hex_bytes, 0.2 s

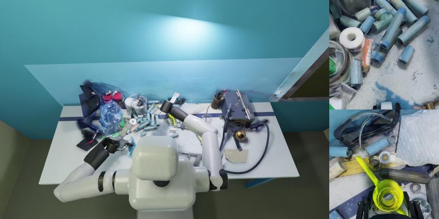R 48 1221 708, 18 94 29, 87 -1 -50, 57. L -273 1253 489, 21 90 38, 88 0 -48, 37. Camera 1268, -1 85 53, 100 1 0

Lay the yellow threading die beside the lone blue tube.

8077F96F081F7F67D8C7680080080080080080077A
